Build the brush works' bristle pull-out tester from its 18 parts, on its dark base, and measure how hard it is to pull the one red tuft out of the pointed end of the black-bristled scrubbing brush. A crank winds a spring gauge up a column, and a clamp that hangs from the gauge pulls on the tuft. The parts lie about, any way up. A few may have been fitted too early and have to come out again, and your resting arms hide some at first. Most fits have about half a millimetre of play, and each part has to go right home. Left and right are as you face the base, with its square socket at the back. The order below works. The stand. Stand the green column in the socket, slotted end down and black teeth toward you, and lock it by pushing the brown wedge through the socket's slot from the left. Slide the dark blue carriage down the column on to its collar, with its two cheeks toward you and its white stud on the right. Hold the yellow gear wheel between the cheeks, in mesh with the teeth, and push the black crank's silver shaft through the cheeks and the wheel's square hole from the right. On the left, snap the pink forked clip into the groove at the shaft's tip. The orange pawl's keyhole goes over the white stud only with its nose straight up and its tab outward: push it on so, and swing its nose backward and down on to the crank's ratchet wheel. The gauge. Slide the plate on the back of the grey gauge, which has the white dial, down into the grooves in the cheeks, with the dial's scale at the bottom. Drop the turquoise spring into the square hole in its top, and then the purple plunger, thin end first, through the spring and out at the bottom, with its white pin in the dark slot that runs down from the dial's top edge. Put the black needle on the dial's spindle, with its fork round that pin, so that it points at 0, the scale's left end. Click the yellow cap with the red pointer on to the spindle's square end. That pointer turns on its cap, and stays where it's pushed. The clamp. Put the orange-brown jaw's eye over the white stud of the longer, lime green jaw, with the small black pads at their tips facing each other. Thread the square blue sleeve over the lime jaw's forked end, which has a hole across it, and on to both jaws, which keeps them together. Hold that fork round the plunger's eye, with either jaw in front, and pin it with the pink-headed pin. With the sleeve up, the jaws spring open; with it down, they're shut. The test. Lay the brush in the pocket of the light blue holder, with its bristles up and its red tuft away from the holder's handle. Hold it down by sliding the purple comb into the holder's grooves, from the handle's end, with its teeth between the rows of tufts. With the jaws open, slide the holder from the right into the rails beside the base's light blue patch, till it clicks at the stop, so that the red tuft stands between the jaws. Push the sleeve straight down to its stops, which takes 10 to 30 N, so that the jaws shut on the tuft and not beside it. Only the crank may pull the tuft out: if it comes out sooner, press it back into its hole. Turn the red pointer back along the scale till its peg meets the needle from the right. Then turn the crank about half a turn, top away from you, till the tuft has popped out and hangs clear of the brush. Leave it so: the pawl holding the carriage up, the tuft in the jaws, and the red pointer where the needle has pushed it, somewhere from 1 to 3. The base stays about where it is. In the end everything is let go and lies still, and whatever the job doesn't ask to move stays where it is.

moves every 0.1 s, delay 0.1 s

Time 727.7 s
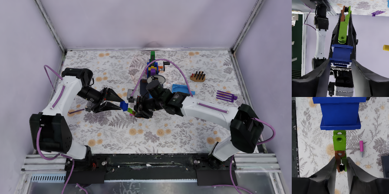C559 R485700348418557505506500600018 L472684349574565483515508599035

hold
L502502501
L504505500
L504506500
L503506501
L502504502
L501503502
L501503502
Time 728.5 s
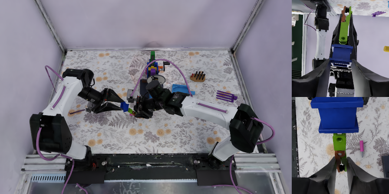C559 R485700349418558505506500600018 L473685349574565483515508599035

L501503502
L501502502
L501501501
hold
hold
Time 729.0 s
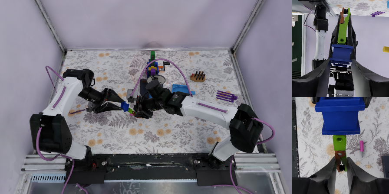C559 R485700349418558505506500600018 L473685350574565484515508599035

hold
hold
L500501499
L501502499
L501502499
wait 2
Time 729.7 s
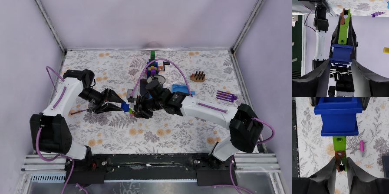C559 R485700349419558505506500600018 L473686349574565484515508599035

hold
L500501500
L501502500
L502503500
L502503500
L502503500
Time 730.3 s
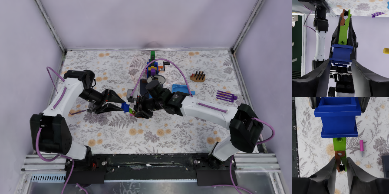C559 R485700349419558505506500600018 L474687349574565484515508599035

L502503500
L503503500
L503503501
L502503501
L502503501
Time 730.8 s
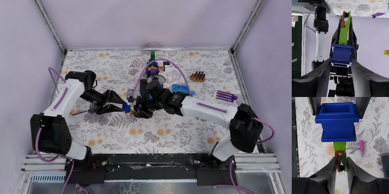C559 R485700349419558505506500600018 L475688349574565484515508599035

L501502501
hold
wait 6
L502502500
L504505500499501500490
L505506500
